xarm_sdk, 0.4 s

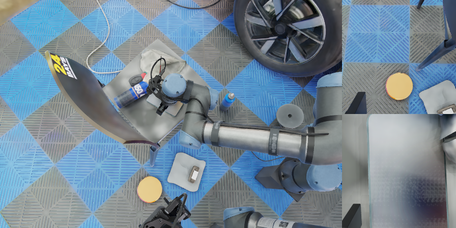R 663 -21 461, 19 -4 -98, 21 -97 8, 87. L 370 299 756, 49 3 -87, 3 -100 -2, 88. Camera 400 207 1383, 22 -21 -95, -70 -72 0
right.set_servo_cartesian([662.8, -21.4, 461.3, 175.0, -10.2, 13.0])
right.set_gripper_position(847)
left.set_servo_cartesian([370.3, 299.2, 756.0, -178.8, -29.2, 1.1])
left.set_gripper_position(850)

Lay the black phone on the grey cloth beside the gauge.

right.set_servo_cartesian([666.0, -23.5, 442.0, 175.0, -10.0, 13.0])
